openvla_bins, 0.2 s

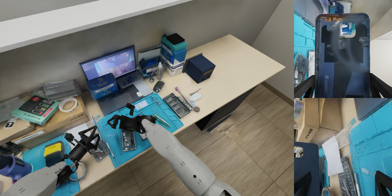R -167 136 774, -82 8 57, 56 33 76, 89. L -246 166 708, 51 -67 54, 3 -61 -79, 76. Base. Camera 816, 0 -59 -81

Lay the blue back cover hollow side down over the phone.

123 124 123 119 105 137 255 128 128 128 128 128 128 170 128 128 128
